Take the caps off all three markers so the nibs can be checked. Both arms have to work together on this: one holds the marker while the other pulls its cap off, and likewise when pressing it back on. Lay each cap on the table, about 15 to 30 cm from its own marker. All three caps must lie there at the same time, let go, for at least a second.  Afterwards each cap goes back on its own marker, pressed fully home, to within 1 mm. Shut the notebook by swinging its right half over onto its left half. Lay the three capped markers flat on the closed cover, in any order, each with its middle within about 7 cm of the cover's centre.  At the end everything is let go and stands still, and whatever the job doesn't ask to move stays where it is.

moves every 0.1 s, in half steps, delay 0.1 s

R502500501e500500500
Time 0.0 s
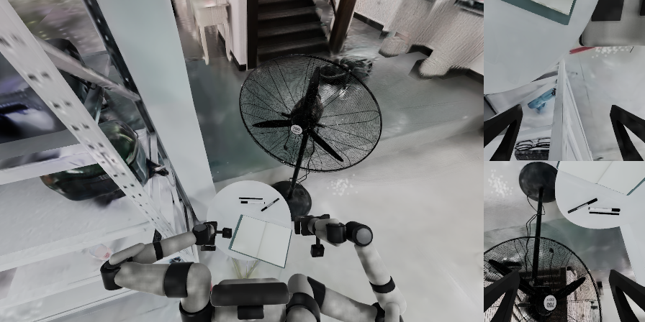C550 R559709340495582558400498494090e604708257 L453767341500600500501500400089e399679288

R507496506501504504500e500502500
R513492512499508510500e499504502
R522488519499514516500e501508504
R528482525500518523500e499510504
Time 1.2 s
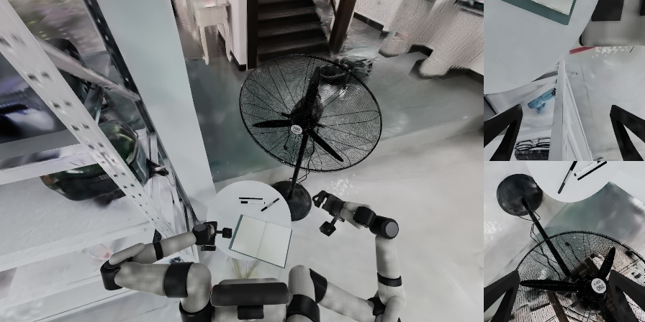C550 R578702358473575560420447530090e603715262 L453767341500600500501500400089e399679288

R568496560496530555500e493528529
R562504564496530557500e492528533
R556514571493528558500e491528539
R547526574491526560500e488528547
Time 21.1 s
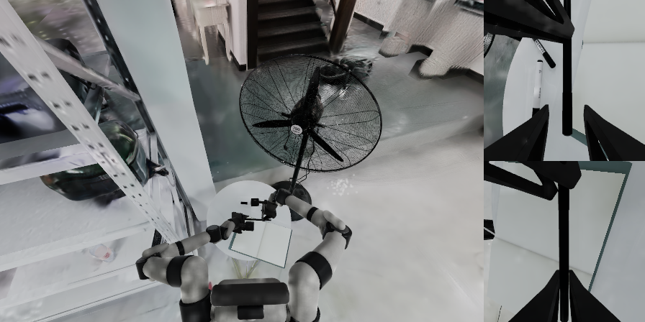C550 R519778372463587469506536593009e579694320 L500778374561564547496562422035e408712300

hold
L498504501500500500465
L496508505500500500465
R511500499 L486506504500500500479
R521500498 L479502502500500500492
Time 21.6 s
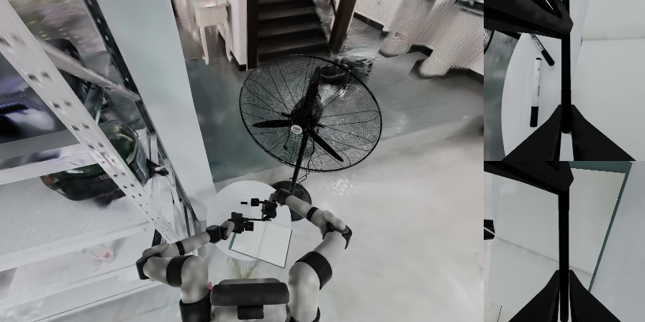C550 R520778372463587469507536593009e579694319 L499779374561564547496562422009e408712300

R530500498 L468502503500500500492
R537500501 L455504505499498502492
R546502501 L443508510501496504492
R556504502 L433514514500494506492
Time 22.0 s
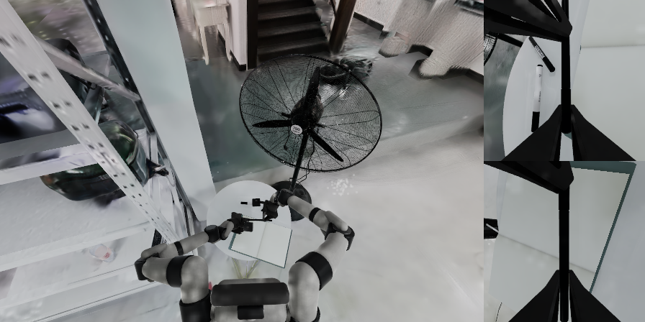C550 R522777371461586468504536593009e581693318 L498777373565561545495562422009e406710299

R555510512506508495492 L422516510494488507492
R528512519513508498492 L441506495490490499492
R488526547535520494492 L447502476474474490492
R457538569550530492492 L447508459460460486492
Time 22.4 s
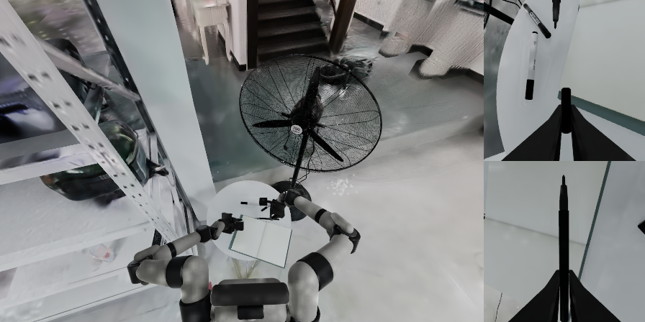C550 R530779375463590478512528595009e584692316 L485781374559567546500557418009e403706296

R450550556542528493492 L442514448452452486492
R453558540530520496492 L438516450450448487492
R475556520517512499492 L436512454451450488492
R489550507506504500492 L442510456456452487492
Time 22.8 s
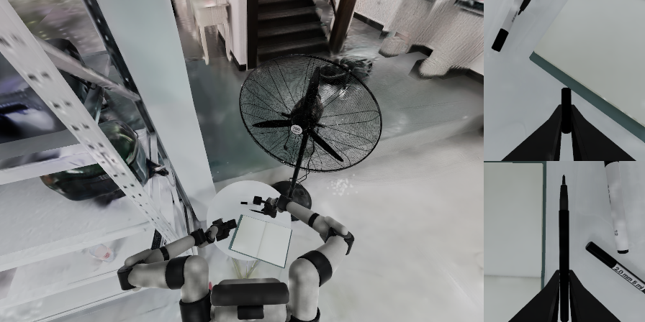C550 R522787386466594509529502596009e582700317 L474784363551577539533524409009e399701291

R499536504 L454524466465462490492
R502526507 L466536475474472495492
R494518507 L483538487487486496492
R494516505 L490538497496494499492
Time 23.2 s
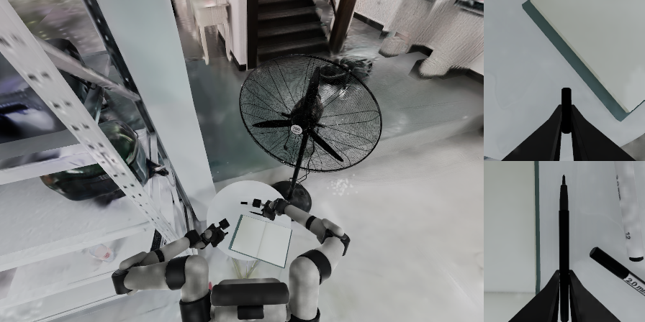C550 R523794386467594510531501595009e580705317 L466790356548582532554501416009e397699288

R497512503 L501526504
R499510504 L507516506
R498506506 L506508508
R498504506 L503506509
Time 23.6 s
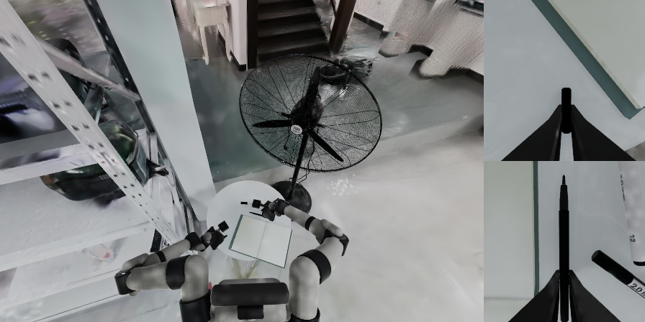C550 R522795386467594510530501595009e580706317 L465796355547583531555500417009e398703288

R498502506 L502506507
R498502506 L499506504
R498504506 L498506501
R499504502 L498504501
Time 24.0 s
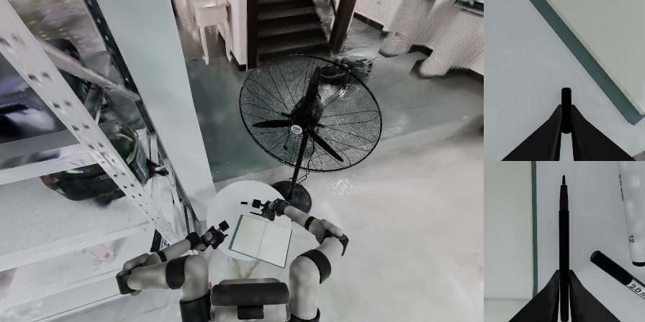C550 R522796386467594510530500595009e579706317 L466796356548582532555500417009e398704288

R498502499 L498504501
L498504501
L498504499
L496502499
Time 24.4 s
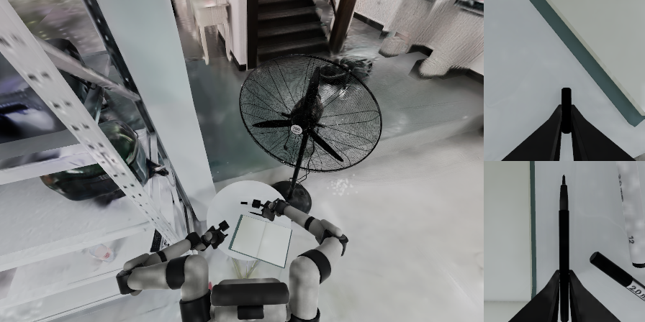C550 R522796386467594511531500595009e579706317 L466796357548581532555500417009e398704288

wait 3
R500500500500500500519 L498502499500498500516
R500500500500500500519 L498502499500498500516
R500500500500500500516 L498502499500500500514
L500500500
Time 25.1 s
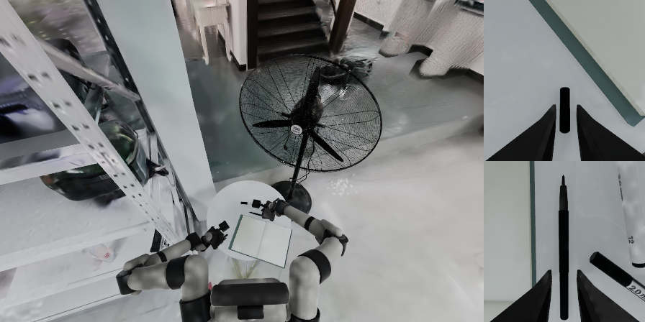C550 R522796386467594511531500595026e579706317 L466796356549581532555500417021e398704288

hold
hold
hold
hold
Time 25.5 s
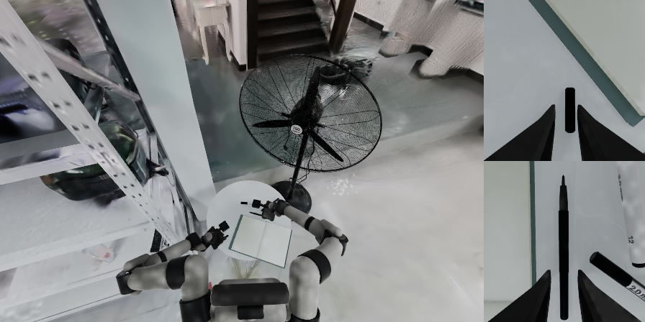C550 R522796386467594511531500595027e579706317 L466796356549581532555500417022e398704288

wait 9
R500498500 L502498501
R500496500 L502494501
R500490500 L500490500
R500486500 L502486501
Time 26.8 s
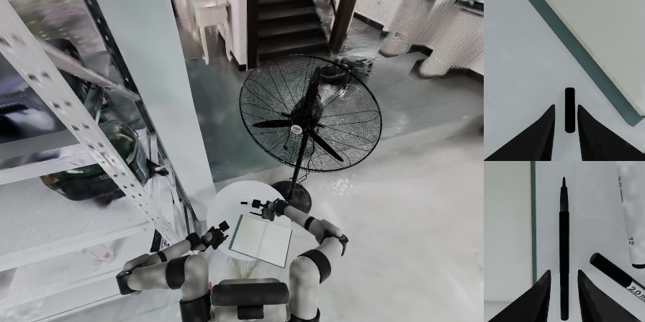C550 R522796386466593511530500595027e579706317 L466796356549581532555500417023e398704288

R502480501 L499476502
R504474499 L499468502
R507454498498500501500 L508446507
R510438495 L517432511
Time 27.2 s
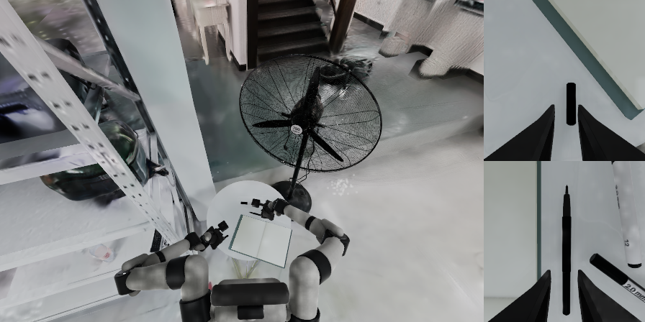C550 R521792386465593511530500596027e581704316 L465794356547582532556500417023e398703288

R534430462481492513500 L553446539
R554428430467482528500 L588470563502498499500
R572436425464482529500 L625478579502500494500
R572442432469486526500 L634480577502500494500
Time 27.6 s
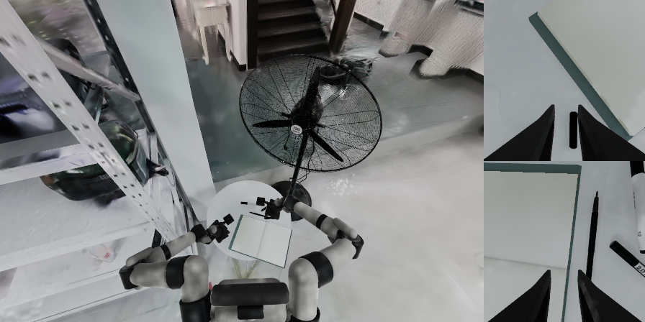C550 R526779376453588494520518596027e588695312 L474788363546583532557500418023e402705294

R544454444477488522500 L628478583
R529466458483492516500 L631478580504500495500
R518478476489494509500 L629478580
R509484484492496506500 L626476581
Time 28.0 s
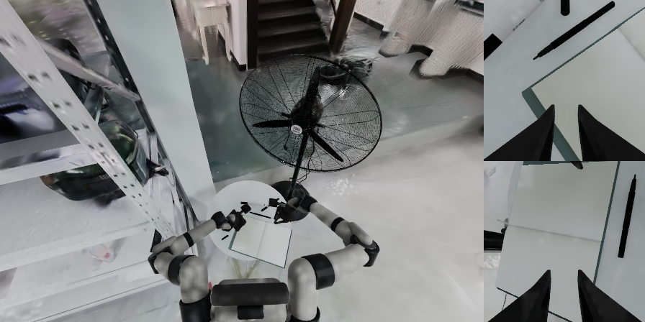C550 R535771366443578476508534594027e594689305 L499788380546583532558499419023e420719310

R505488491494498505500 L618476574
R504490493 L616474567503502497500
R503494497 L593478552
R502494499 L575480541
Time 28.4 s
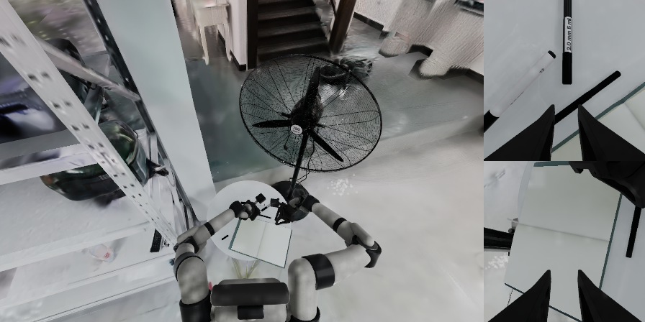C550 R536770365442577474507536593027e595688304 L516787392545583534559501419023e437723319

R501494498 L551492525
R501496498 L530506519
R501496498 L518506509
R500496500 L511506505
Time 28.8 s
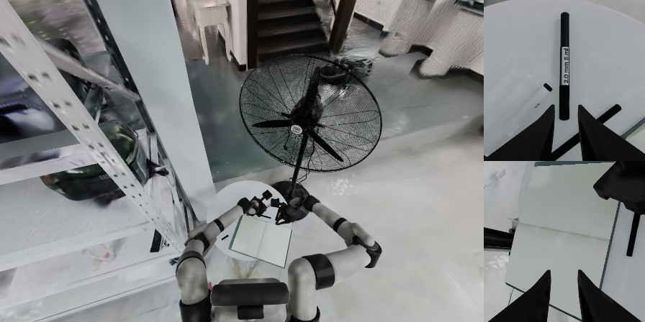C550 R536770364441577474507537593027e595688304 L523790396544583534559501419023e447723323

L514500502
L512496501
L512494503
L512492503
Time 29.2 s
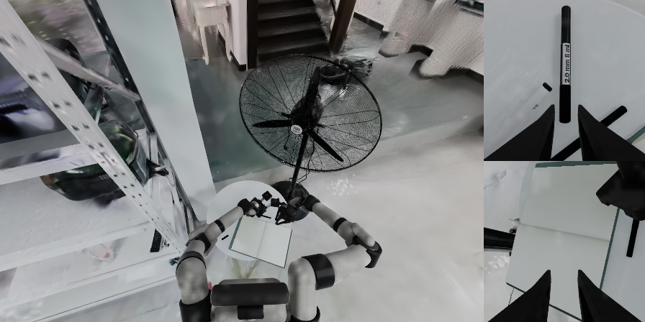C550 R536769364441577474506537593027e595688304 L523792397545583534559501419023e448723322

L512490503
L512488503
L512486503
L510486503
L510488503
L508490502
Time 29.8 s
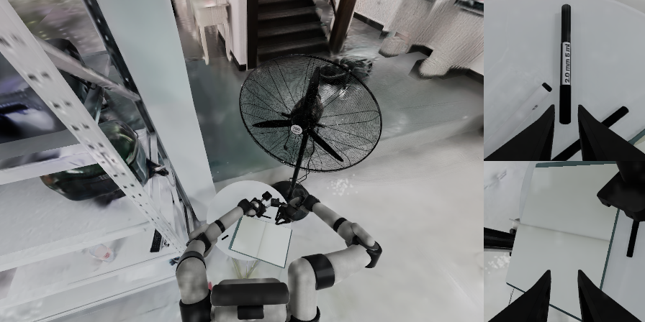C550 R536769364441577474506537593027e595688304 L523792397545583534559501419023e448724322

L506492502
L504494501
L504496501
L504496501
L502496501
hold
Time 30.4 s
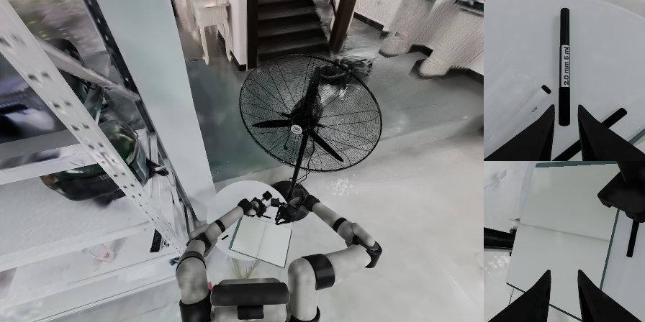C550 R536769364441577474506537593027e595688304 L524792397546582534559501419023e448723323

hold
hold
hold
L497510503498498499500
L498516506
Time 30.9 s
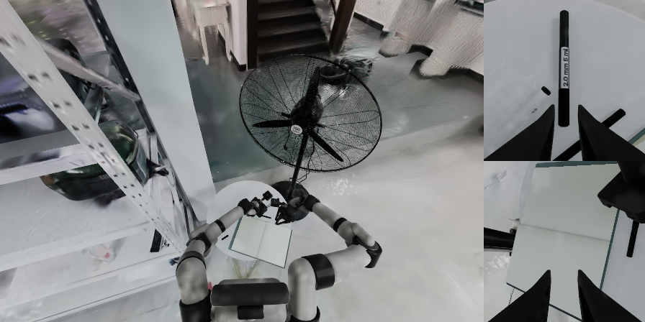C550 R536769364441577474506537593027e595688304 L524791397546582534558501419023e448723323

L501520504
L499522502
L498520499
L498516499
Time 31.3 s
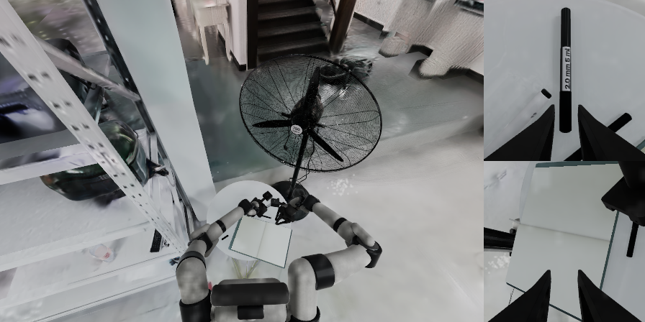C550 R536769364441577474506537593027e595688304 L524794398546582534559500419023e449724323

L500512500
L500510500
L500506500
L498506499
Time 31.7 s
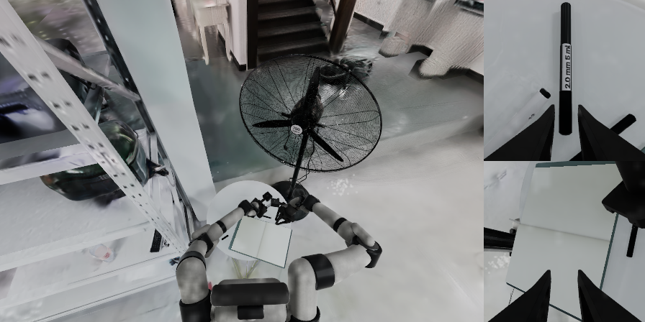C550 R536769364441577474506537593027e595688304 L525795398546582534559500419023e450724323

L498504499
L498504499
hold
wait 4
R500500500500500500509 L500500500500500500477
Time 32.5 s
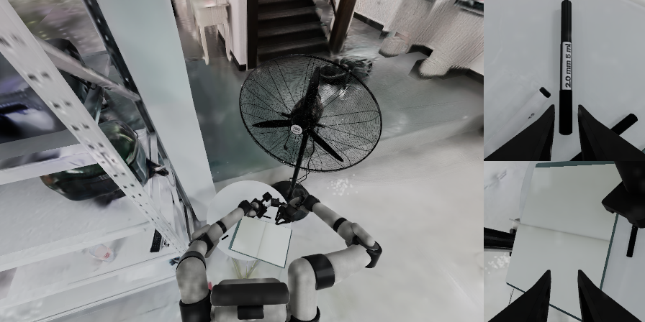C550 R536769364441577474506537593027e595688304 L524796398546582534559500419023e450725322

R500500500500500500509 L500502500500500500477
R500500500500500500506 L500500500500500500489
L500498500500500500489
L500494500500500500489
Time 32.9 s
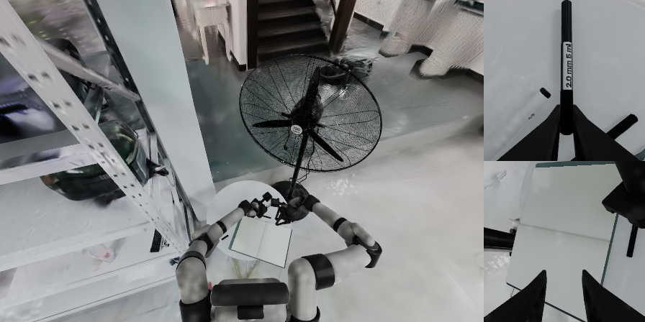C550 R536769364441577474506537593036e595688304 L524796398546582534559500419012e450724322

L500490500
L498480499
L498470499
L492450498504502501490
L483436495508504502490
R498502499 L458450458524524509490
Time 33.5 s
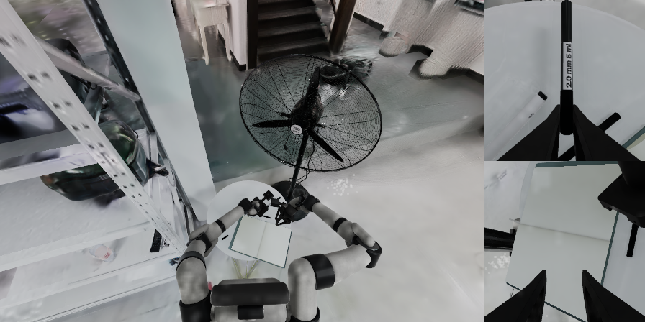C550 R536769364441577474506537593036e595688304 L525786397548581534557501418012e443722321

R498502499498500501500 L437472423542540514490
L415494406549546519490
L402492415550544521490
L412480424551544517490
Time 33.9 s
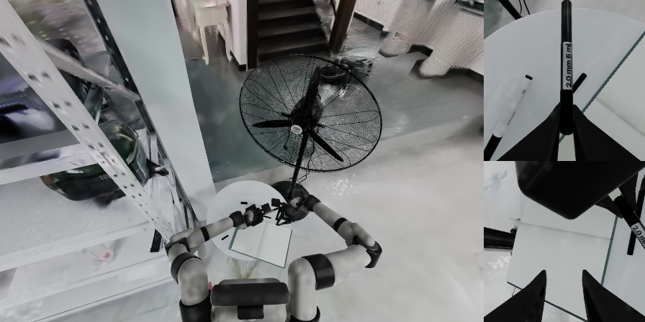C550 R537770364441576473507537592036e595688304 L517782380553574540530528409012e427717315

L428472427548544514490
L444482444536532511490
L454486464527520508490
R490506499 L472486481517512505490
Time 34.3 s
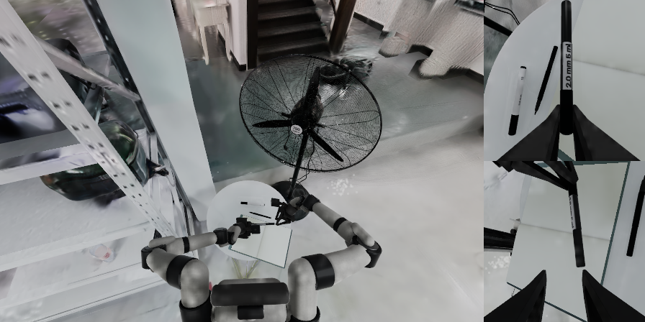C550 R536769365441576473507537593036e595688304 L503780366559566546501557418012e411705306

R480512496 L486486483512508501490
R459526492 L492490491508504500490
R445538488 L492496493
R443538481 L497494497
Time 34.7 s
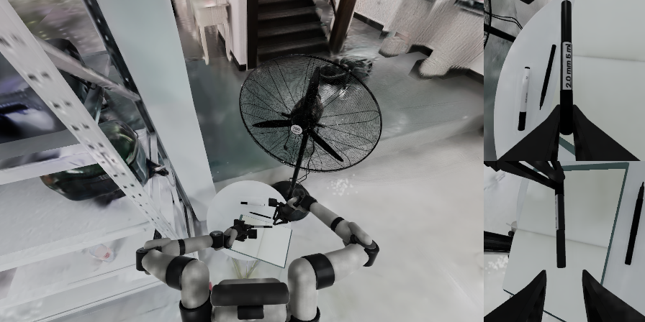C550 R531771365441576475507536593036e594690305 L502778364560565547497560420012e409702304

R453534482 L499494498
R471524492 L498494499
R483518493 L498494499
R492514493 L498494499
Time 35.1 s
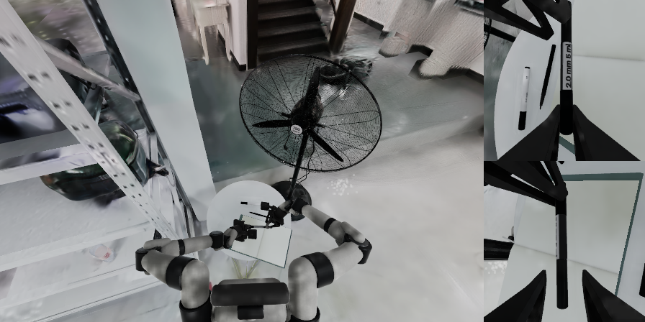C550 R523776363440576474506537593036e591694308 L502778363560565547497561421012e409702304

R495512494 L498494499
R500510494
R502508494
R504508495
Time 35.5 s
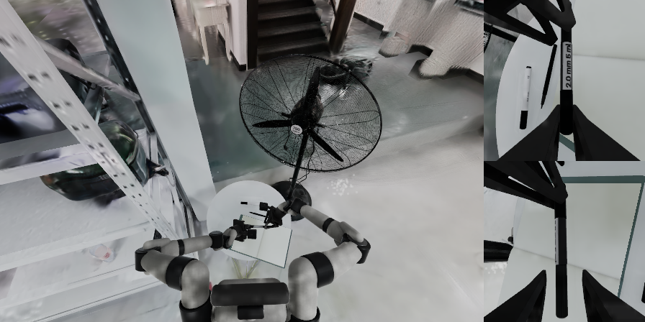C550 R521777363440576474506537593036e591695308 L502778363560564547497561421012e409701304

R503508497
R501508496
R503506497
R502504499
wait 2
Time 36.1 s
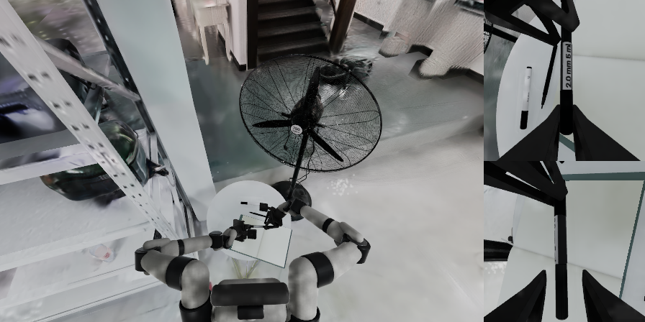C550 R522777362440576473506537593036e591695308 L502777363560564547497561421012e409701304

R499502496500500500465
R498502491500500500465
R509500492500500500479 L490502499
R522498496500500500489 L481500501
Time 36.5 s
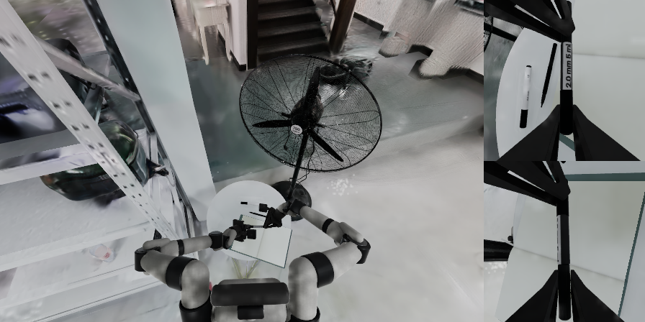C550 R521778362441576473506537593012e591695308 L501778363560564547497561421012e409701304

R532500497500500500489 L470500504
R542502500501502498489 L460502507
R554506501 L454506507
R562508504500506494490 L442512512500498508490
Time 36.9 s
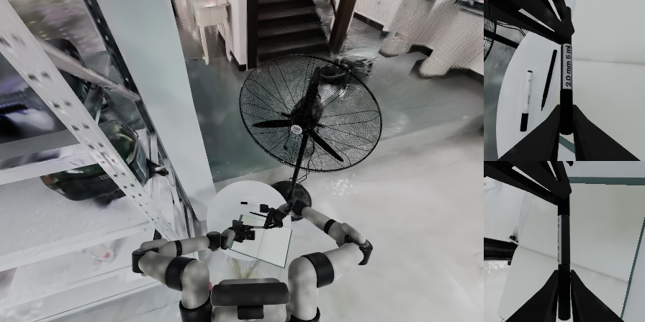C550 R522776360439575473502536593012e592694307 L501776362564562546497561421012e407699302

R566510517502506494490 L433512514496494505490
R546506526506500500490 L445506511494492500490
R523510571522498502490 L442514518478472496490
R507518611535500502490 L443524525462454493490
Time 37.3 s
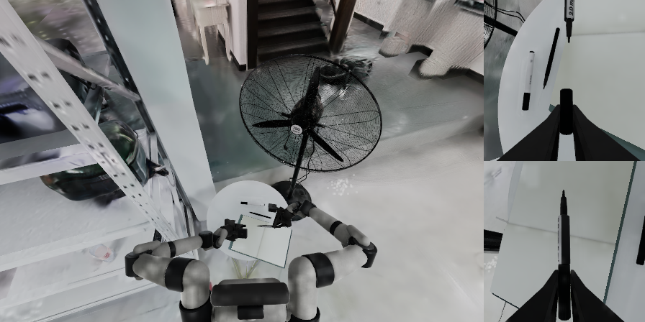C550 R534779365442578477507533594012e593694305 L490777364561564548501559419012e404696299

R489522628539498501490 L444528527455446491490
R482526624539498501490 L445528523453446490490
R486534598530498503490 L446528522457450491490
R488540567522498502490 L453526519459454490490
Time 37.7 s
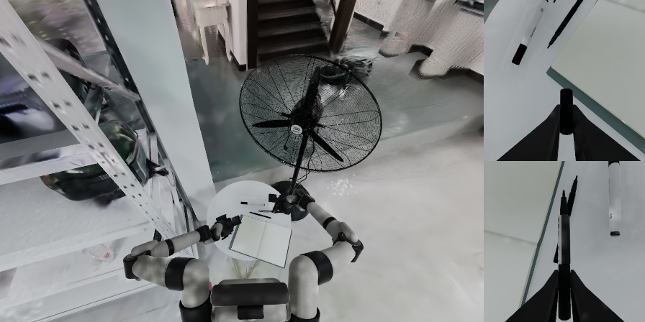C550 R535785391442582500507504600012e587703312 L478781371547575547540529413012e403698298

R491544531510500503490 L463542512469466493490
R490538514 L477552508478476496490
R494526507 L494552498488488499490
R496516505 L499544496494496500490
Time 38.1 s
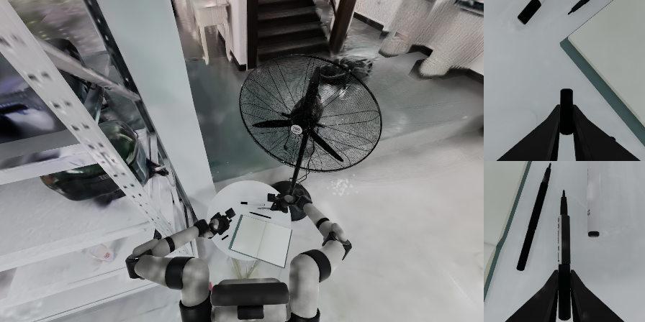C550 R535793395442582503507501600012e582709315 L472787373542580543555515418012e404701299

R497510503 L502528501
R499506504 L499524502
R499504504 L503516503
R498500506 L503514503
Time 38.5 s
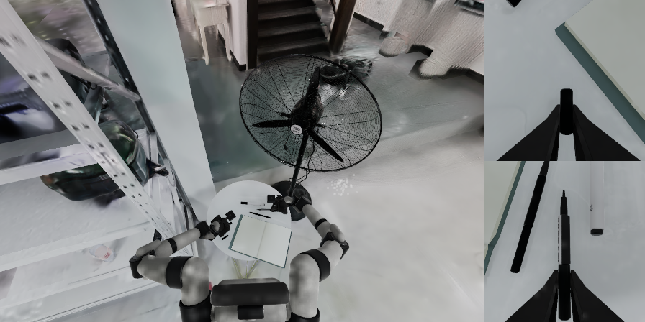C550 R534796395442581503507501600012e581711316 L471793373541581542556514418012e405704300

L501510502
L501508502
L499506502
L501504502
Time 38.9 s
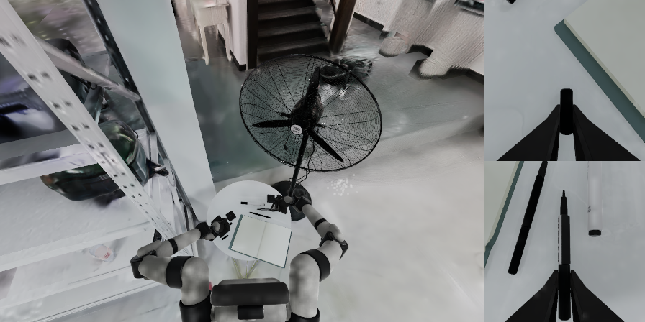C550 R534796396442581504507501600012e580712316 L472794373541581542556514418012e406705300

L501504502
hold
hold
hold
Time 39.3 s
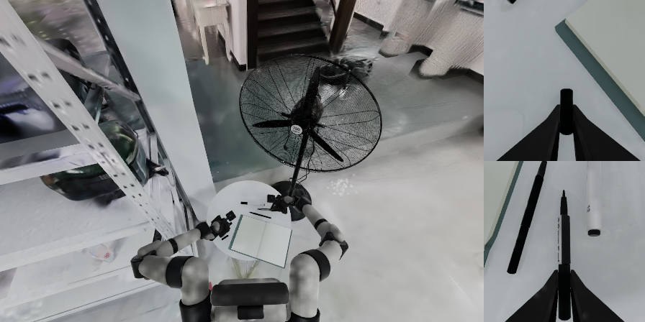C550 R534796396442581504507500600012e580712316 L471794373540581542556514419012e406705300

hold
hold
hold
R500500500501500498516 L500500500500500500516
R500500500501500498516 L500500500500500500516
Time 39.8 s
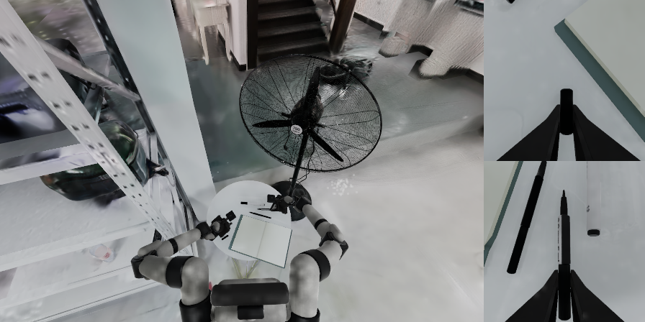C550 R534796396442581504507500600013e580712316 L472795373541581542556514418013e406706300

R499500498500500500514 L500500500500500500514
hold
hold
hold
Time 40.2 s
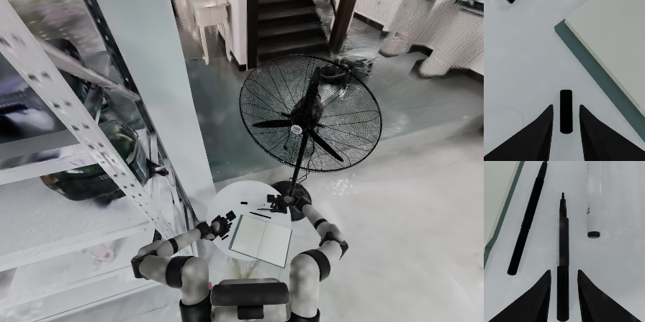C550 R534795396441581504506500600027e580712316 L472795373541581542556514418026e406706300

hold
R500498500 L500498500
R502496501 L500496500
R502492501 L501490498
R502490499 L498486499
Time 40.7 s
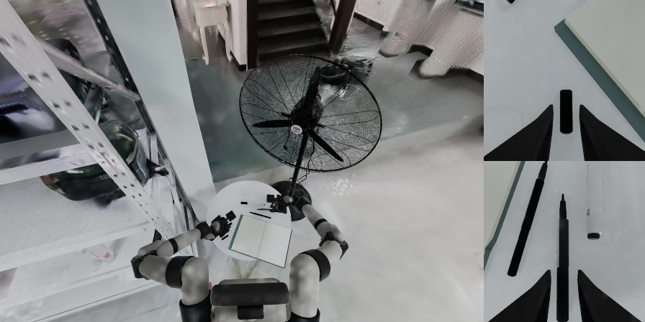C550 R534795396441581504506500600027e580712316 L472795373541581542556514418026e406706300

R501482498 L498478499
R501472502 L496472499
R495452509 L497456497500500500500
R490438512 L497442495503504503500
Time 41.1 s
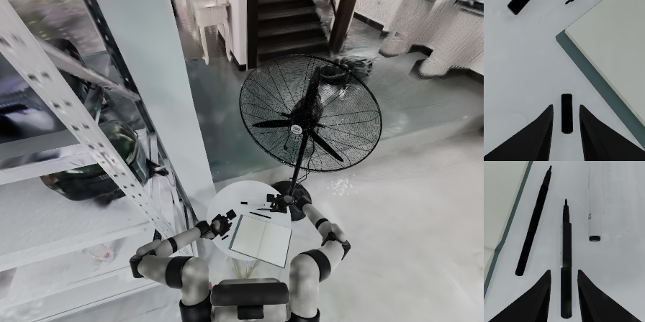C550 R533792395441581503507501600027e581710316 L473790374542580542556514418026e405703300

R449452531501500498500 L516446482519524508500
R414474550501502498500 L532462470532542512500
R401488546500502500500 L544478457538550511500
R408492535 L545474461540552512500
